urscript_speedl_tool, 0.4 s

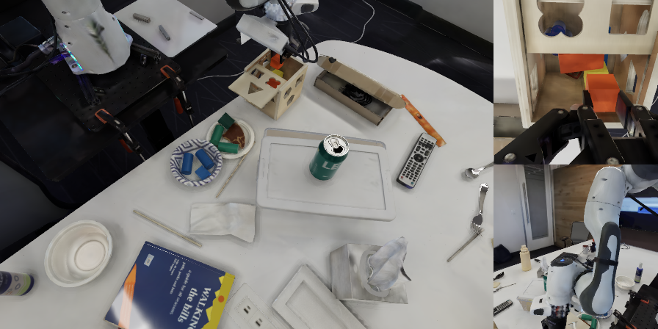R 100 574 657, 9 99 14, -78 -2 63, 29. Camera 728, 1 89 45, 100 -1 0

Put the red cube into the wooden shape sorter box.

speedl(in_tool([0.016, 0.006, 0.059, 0.00, 0.00, 0.00]), a=5)
rq_move(254)
